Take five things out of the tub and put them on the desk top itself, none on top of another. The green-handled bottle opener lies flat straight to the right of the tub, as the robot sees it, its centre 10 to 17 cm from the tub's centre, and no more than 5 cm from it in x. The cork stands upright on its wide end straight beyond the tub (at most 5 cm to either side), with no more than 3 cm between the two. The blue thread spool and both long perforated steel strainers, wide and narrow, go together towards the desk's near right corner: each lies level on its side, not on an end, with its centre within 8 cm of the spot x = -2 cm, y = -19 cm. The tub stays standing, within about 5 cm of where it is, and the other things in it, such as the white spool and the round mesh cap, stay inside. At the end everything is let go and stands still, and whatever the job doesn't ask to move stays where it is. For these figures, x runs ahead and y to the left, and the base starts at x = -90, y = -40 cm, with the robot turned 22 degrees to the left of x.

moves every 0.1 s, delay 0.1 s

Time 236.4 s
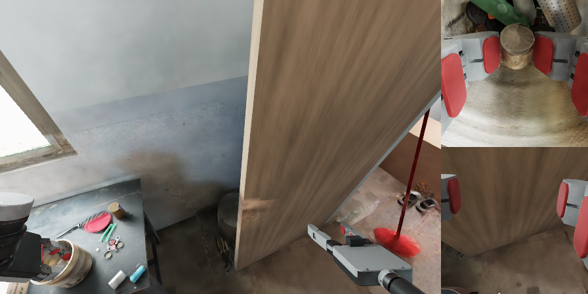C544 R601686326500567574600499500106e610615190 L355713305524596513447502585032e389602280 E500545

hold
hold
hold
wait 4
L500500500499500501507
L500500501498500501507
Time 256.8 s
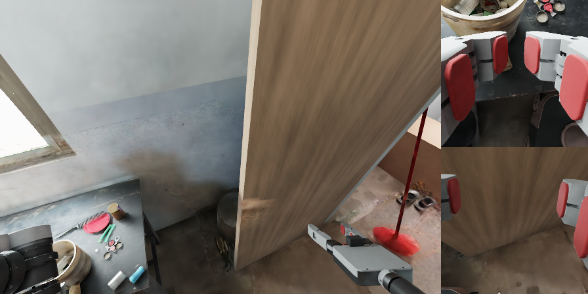C545 R601686326500567574600499500106e610615190 L368691280496584554597491522025e410613269 E500545

hold
hold
hold
hold
hold
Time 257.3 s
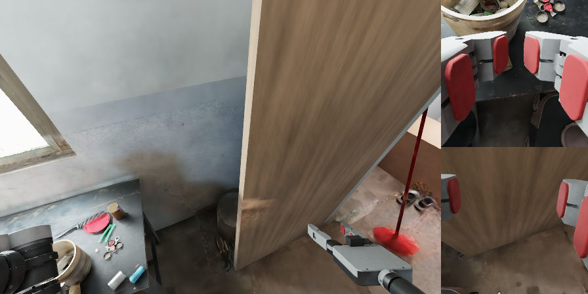C545 R601686326500567574600499500106e610615190 L368691280496584554597491522026e410613269 E500545

hold
hold
hold
hold
L499508501494495498513
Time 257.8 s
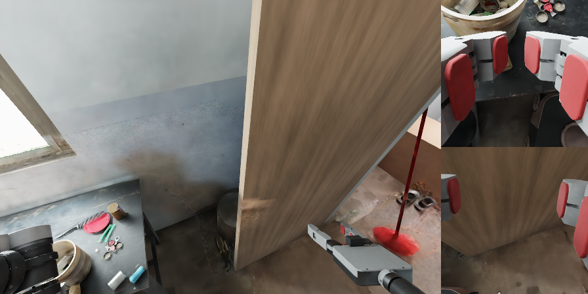C545 R601686326500567574600499500106e610615190 L368691280496584554597491522026e411612269 E500545

L498516501488490497512
L499517504487489498511
L501517507487490497512
L502517507487490497512e520457526
L500517507487490497511e515459522
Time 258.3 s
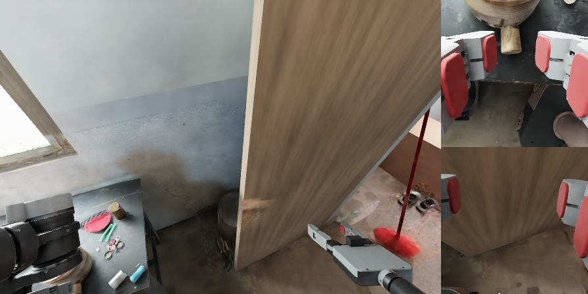C545 R601686326500567574600499500106e610615189 L365700280491594532591494542051e423598279 E500545

L501516508488490497510
L500515505488491497511
L500509505494495498500
L500502503
hold
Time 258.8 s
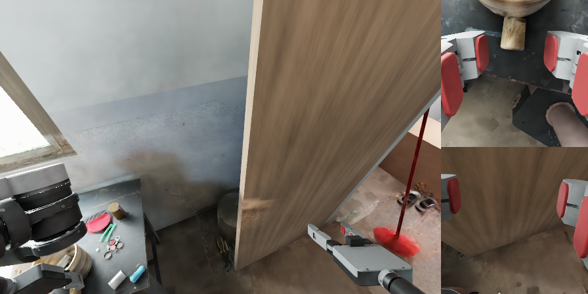C545 R601686326500567574600499500106e610615189 L366707282492599513583499556066e428585285 E500545

hold
hold
hold
hold
hold
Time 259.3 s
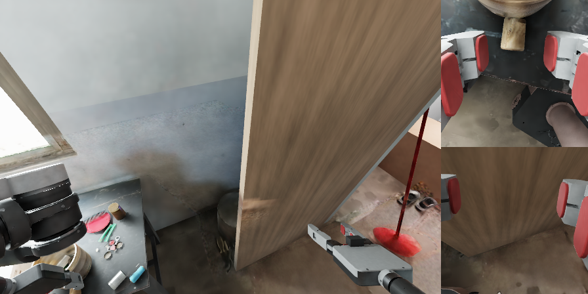C545 R601686326500567574600499500106e610615189 L366707282492599513583499556066e428585285 E500545

hold
hold
hold
hold
hold
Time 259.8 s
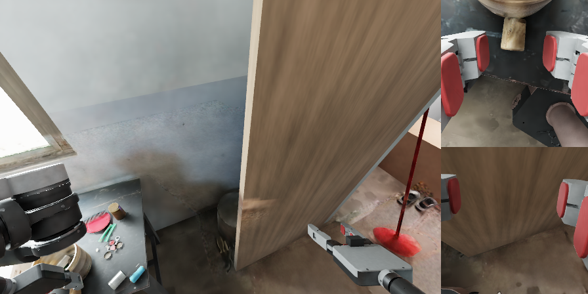C545 R601686326500567574600499500106e610615189 L366707282492599513583499556065e428585285 E500545

hold
hold
hold
hold
hold
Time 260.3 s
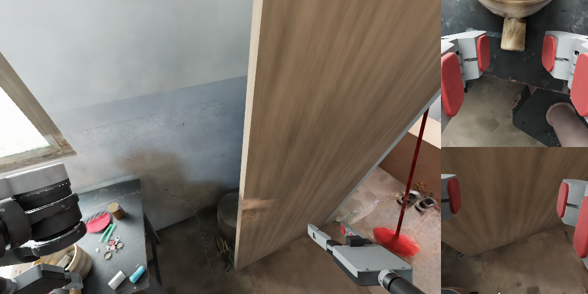C545 R601686326500567574600499500106e610615189 L366707282492599513583499556063e428585285 E500545

hold
hold
hold
hold
hold
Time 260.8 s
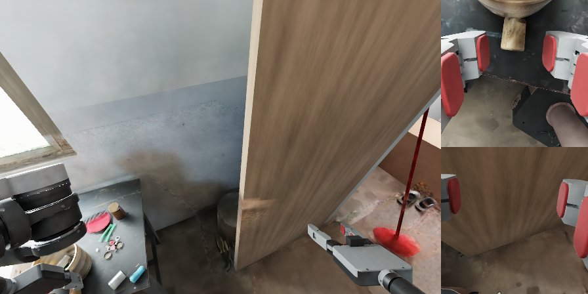C545 R601686326500567574600499500106e610615189 L366707282492599513583499556063e428585285 E500545

hold
hold
hold
hold
hold
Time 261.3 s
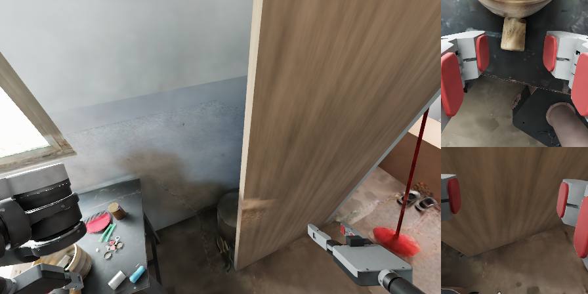C545 R601686326500567574600499500106e610615189 L366707282492599513583499556064e428585285 E500545

hold
hold
hold
hold
hold
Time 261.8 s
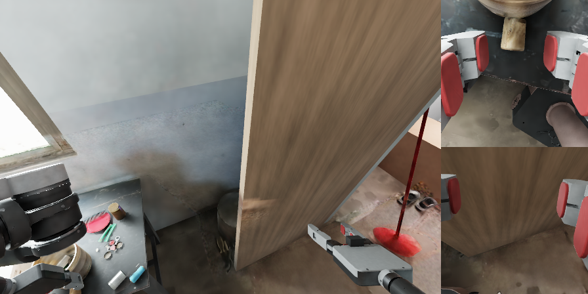C545 R601686326500567574600499500106e610615189 L366707282492599513583499556065e428585285 E500545

hold
hold
hold
hold
hold
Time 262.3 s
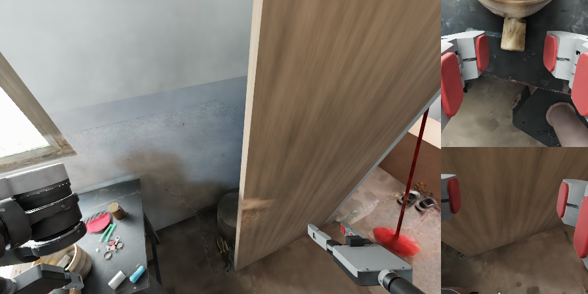C545 R601686326500567574600499500106e610615189 L366707282492599513583499556066e428585285 E500545

hold
L498500502497502499500
L497500504494504497500
L495499506494505497493
L494499506494505497494
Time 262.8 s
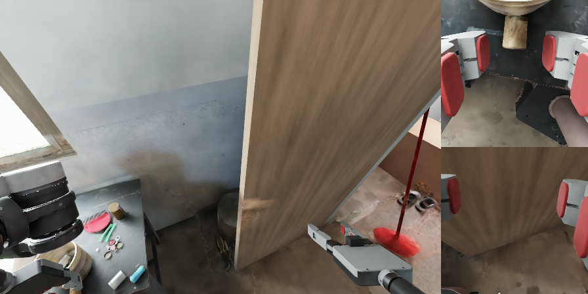C545 R601686326500567574600499500106e610615189 L365707282495600507585500553059e426585286 E500545

L497500503497503498500
Le500505498
Le503504497
hold
hold
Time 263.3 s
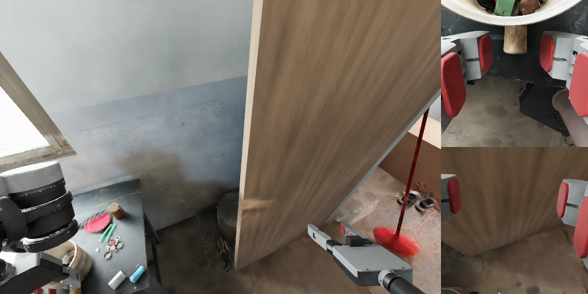C544 R601686326500567574600499500106e610615189 L364707284498600504587500549057e423587287 E500545

hold
R499507500e500507500 L500507500e501507499
R500514500e500514500 L500514500e501514500
R500518500e500518500 L500518500e501517500
R500518501e500518500 L500518500e501517500
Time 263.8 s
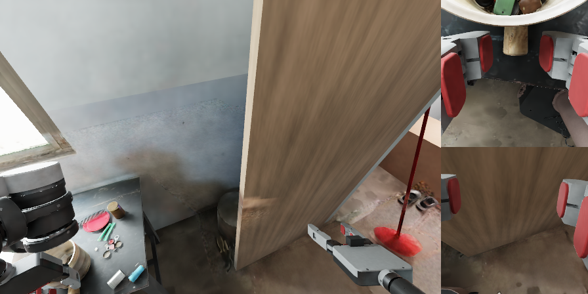C544 R603684327499567574600499502106e615612191 L367705281497600504586500551057e426584285 E500545

R500517500e500518500 L500517500e501517500
R500517500e500518500 L500517500e502517500
R500512500e500512500 L500512500e502512499
R500506500e500505500 L500506500e501505499
R500503500e500503500 L500503500e501502500
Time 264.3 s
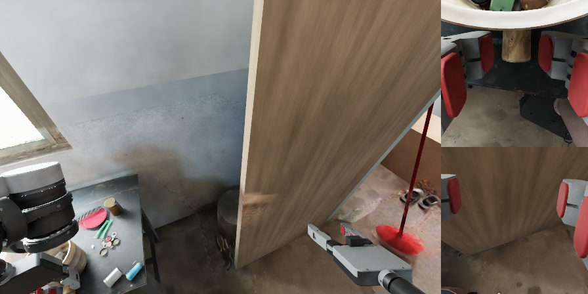C545 R603688323500567574600499501106e612616187 L366708281497600504587500550055e425588284 E500545

R500502500e500504500 L501503500e501503500
R500502500e500505500 L500503500e501503501
R500503500e500506500 L500502499e501503501
R501504500e500505500 L500503500e501503500
R500503500e500504500 L500503500e501503500
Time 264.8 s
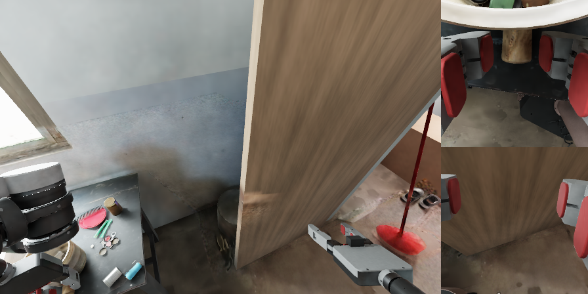C543 R603680331499567574600499502106e613609195 L366701286497600504586500551055e425581290 E500545

R499503500e500505500 L500503500e501503500
R500503500e500506500 L500503500e501503501
R501503500e500505500 L500503500e501503500
R500502500e500504500 L500502500e501503500
R500502500e500505500 L500503500e501503501
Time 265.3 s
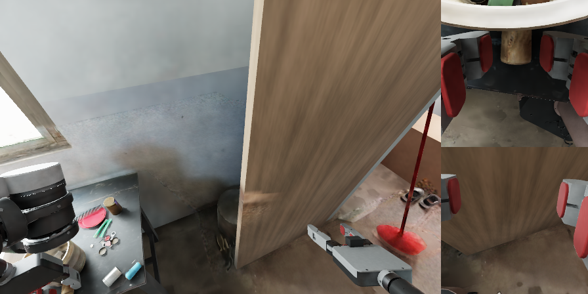C543 R603681331499567574600499502106e613609195 L366701286497600504586500551057e425581290 E500545

R500503500e501506500 L500503499e501503501
R500504500e500504500 L500503500e501503500
R500503500e500503500 L500503500e501502500
R500503500e500504500 L500503500e501503500
R500502500e500506500 L500503500e501503501
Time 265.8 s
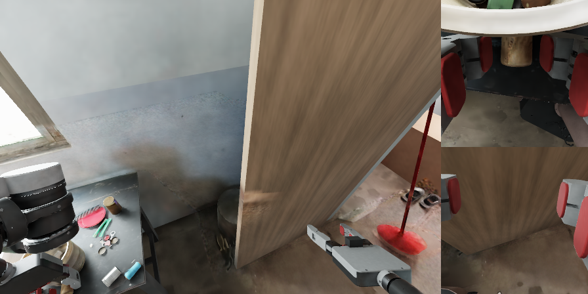C545 R602691321500567574600499500106e610619185 L364711281497600504587500549057e424591284 E500545

R501501500e501505500 Le501502501
R500502501e500502500 Le502501500
Re500500500 Le502500499
Re500500500 Le501500500
Re500500500 Le501499500
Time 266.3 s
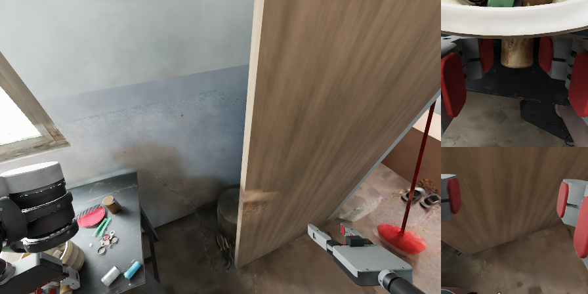C545 R602690322501567574600499500106e610619185 L364711281497600504587500549056e424590284 E500545

hold
hold
hold
hold
hold
L500502501
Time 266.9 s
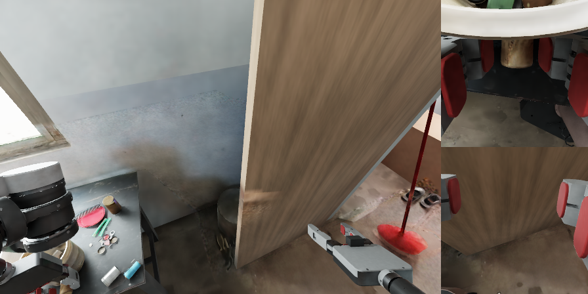C545 R602690322501567574600499500106e610619185 L364711281497600504587500549055e424590284 E500545

L499504502
L499504502500499500500
L499504502
L499503501500499500472
L500501500500500500473e502505497
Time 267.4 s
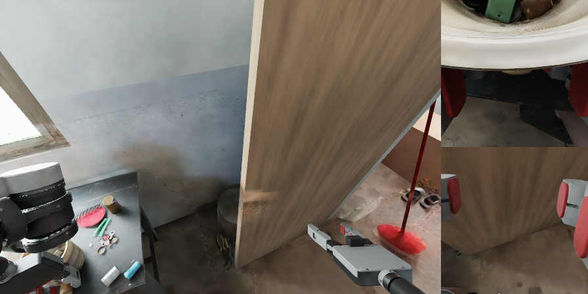C545 R602690322501567574600499500106e610619185 L364712282497600504587500550044e423591284 E500545

Le502505497
hold
hold
hold
hold
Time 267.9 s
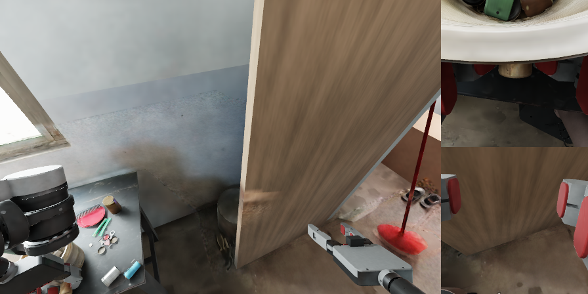C545 R602690322501567574600499500106e610619185 L364712282497600504587500550026e424592283 E500545

hold
hold
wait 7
L502496497505500503500
L504492494510500506500
L506492492511499506500
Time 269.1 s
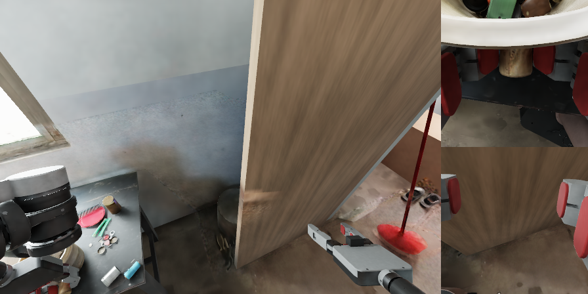C545 R602690322501567574600499500106e610619185 L364711282494599510587500549028e426592282 E500545

L505492493511499506500
L503495495513500508500
L501499497516500510500
L501500497517500509500e504522483
L502501493516500509500e499524482
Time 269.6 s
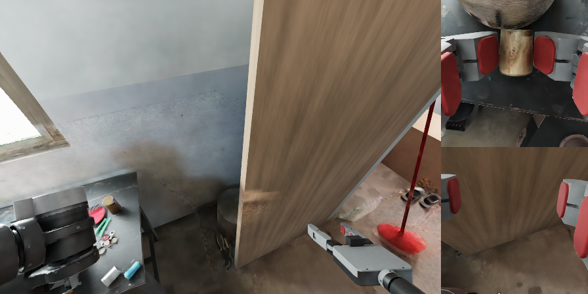C545 R602690322501567574600499500106e610619185 L366708281480591537587499548028e436597273 E500545

L502502491515499509500
L501501493515499509500
L501501493515499509500e495528471
L500501494516500509500e487529472
L500502494516500508500
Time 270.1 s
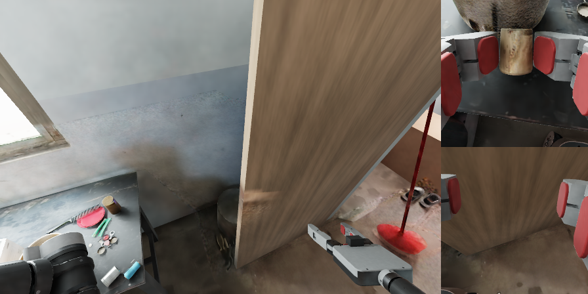C545 R602690322501567574600499500106e610619186 L367707281466570563588499548028e435611258 E500545

L499501494516499509500
L502502496516500509500
L500501495516500509500
L499501495516499509500e469521448
L499500496516499509500
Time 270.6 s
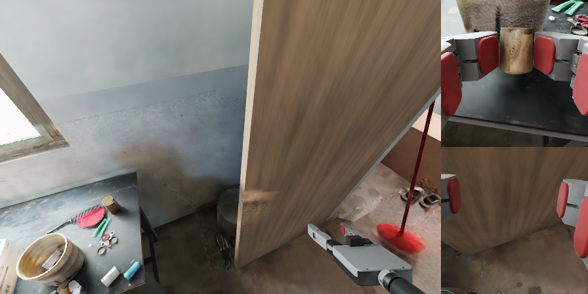C545 R602690322501567574600499500106e610619186 L367707280456539581588499548028e427624237 E500545

L499500497509500504500
L499500496503500501500e486503481
hold
hold
hold
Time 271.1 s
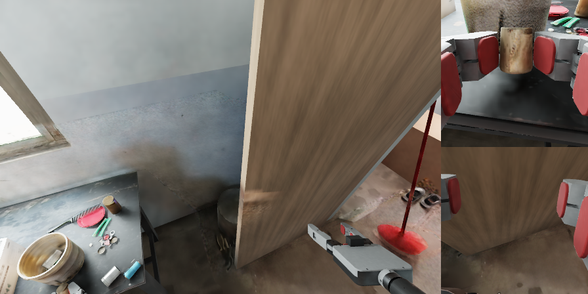C545 R602690322501567574600499500106e610619186 L367707279454527584588499548028e416628222 E500545

hold
L490501494501497500500
L479502489501495501500
L475502486501494502500
L474502485501493502500
L474501484502493501500
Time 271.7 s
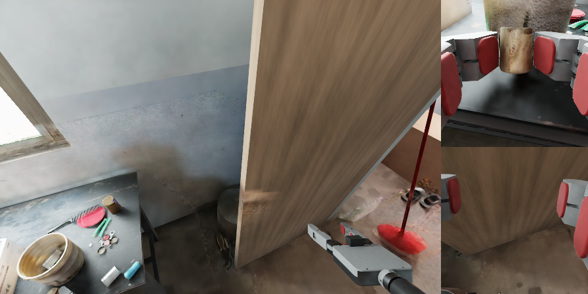C545 R602690322501567574600499500106e610619186 L359708275448525581584500554028e411628217 E500545

L473501484502493501500
L480502487501494501500
L485503491501496502500
L492505495
L496505498
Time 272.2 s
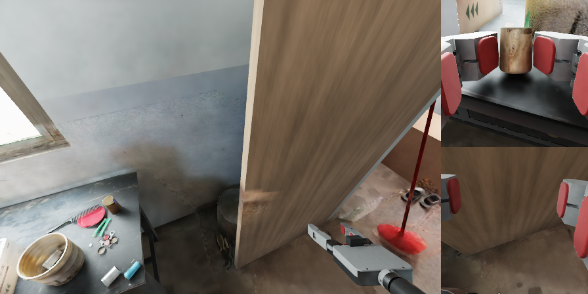C545 R602690322501567574600499500106e610619186 L349709269440524576578500562028e404628209 E500545

L497503499
L497501498
L497500497
L498500498
L498500499
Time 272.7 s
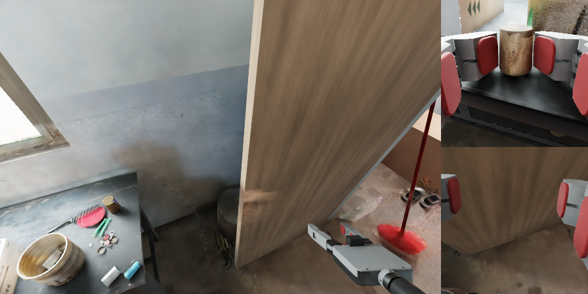C545 R602690322501567574600499500106e610619186 L349710269439524576578500562028e404629208 E500545

hold
Le498499503
Le497499504
hold
hold
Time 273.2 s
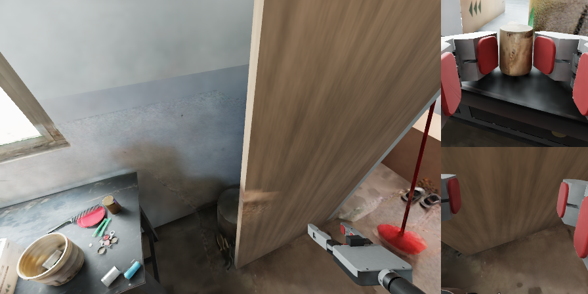C545 R602690322501567574600499500106e610619186 L348710269439523576578500563028e404629208 E500545

Le496498503
Le496498504
Le496497501
L501501501500500500508
L501500500500500500508
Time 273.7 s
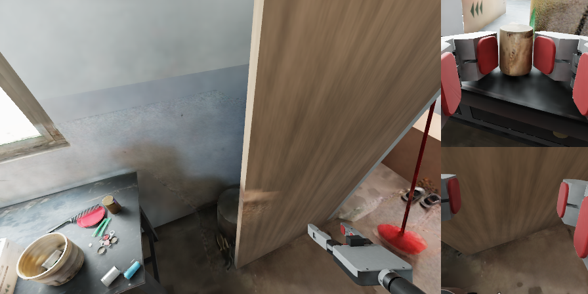C545 R602690322501567574600499500106e610619186 L348710269439523576578500563031e405630208 E500545

hold
hold
hold
hold
L500500500500500500506
